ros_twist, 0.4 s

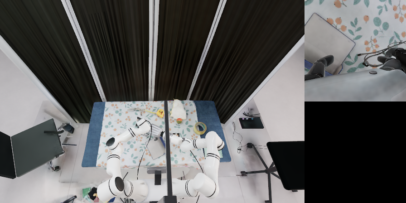R 387 50 128, -10 32 -94, 46 85 25, 84, tips -4 79 138, -11 149 141, -19 85 83, -35 87 75, -51 85 66. L 414 124 114, -56 11 -82, 80 -16 -57, 0, tips -2 100 106, 16 108 137, 24 79 93, 38 81 81, 52 81 67. Camera -86 48 1362, 54 -1 -84, -1 -100 1

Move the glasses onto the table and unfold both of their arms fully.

right_twist: {linear: {x: 0.012, y: -0.003, z: -0.007}, angular: {x: 0.00, y: 0.00, z: 0.00}}
right_gripper: {position: 0.083}
right_thumb: {thumb_x: 0.000, thumb_y: 0.000, thumb_z: 0.000}
right_index: {index_x: 0.000, index_y: 0.000, index_z: 0.000}
right_middle: {middle_x: 0.000, middle_y: 0.000, middle_z: 0.000}
right_ring: {ring_x: 0.000, ring_y: 0.000, ring_z: 0.000}
right_little: {little_x: 0.000, little_y: 0.000, little_z: 0.000}
left_twist: {linear: {x: 0.000, y: 0.000, z: 0.000}, angular: {x: 0.00, y: 0.00, z: 0.00}}
left_gripper: {position: 0.000}
left_thumb: {thumb_x: 0.000, thumb_y: 0.000, thumb_z: 0.000}
left_index: {index_x: 0.000, index_y: 0.000, index_z: 0.000}
left_middle: {middle_x: 0.000, middle_y: 0.000, middle_z: 0.000}
left_ring: {ring_x: 0.000, ring_y: 0.000, ring_z: 0.000}
left_little: {little_x: 0.000, little_y: 0.000, little_z: 0.000}
